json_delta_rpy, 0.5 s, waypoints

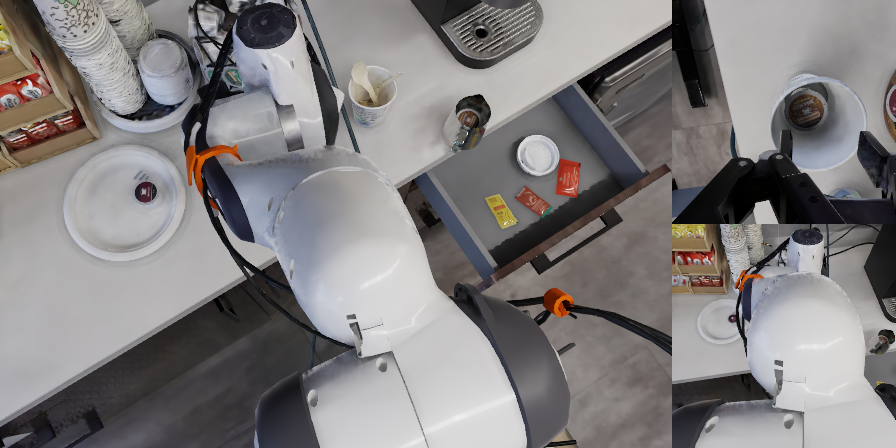R 537 -94 172, 0 1 -100, 99 -12 0, 52. Camera 163 25 1086, 23 -13 -96, -49 -87 0

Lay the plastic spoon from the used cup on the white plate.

{"arm": {"position": {"x": 3.7, "y": -8.1, "z": 11.7}, "rotation": {"roll": -0.6, "pitch": 0.3, "yaw": 2.7}}}
